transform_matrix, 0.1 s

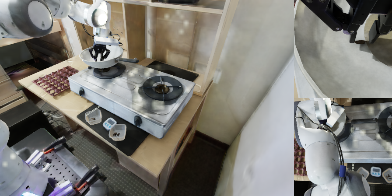R 631 305 169, -27 11 -96, 87 -39 -29, 28. Camera 101 -466 624, 61 44 -65, 58 -81 -1
matrix: 0.405 0.873 -0.273 0.631 0.914 -0.389 0.111 0.305 -0.009 -0.294 -0.956 0.169; gripper: 0.028

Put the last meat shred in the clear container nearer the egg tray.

matrix: 0.402 0.874 -0.272 0.631 0.915 -0.387 0.111 0.307 -0.008 -0.293 -0.956 0.164; gripper: 0.027
